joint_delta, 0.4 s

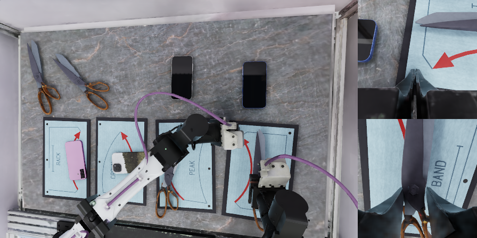R joints -7 71 41 -32 -5 -8, 260 -322 64, 48 4 -88, 6 -100 -2, 31. L joints -47 160 137 -7 35 19, 406 -260 25, 6 -91 -40, -100 -6 0, 0. Camera 456 -199 681, -3 19 -98, 1 -98 -19

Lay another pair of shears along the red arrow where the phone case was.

R539377417503489481481 L500506511480498501500
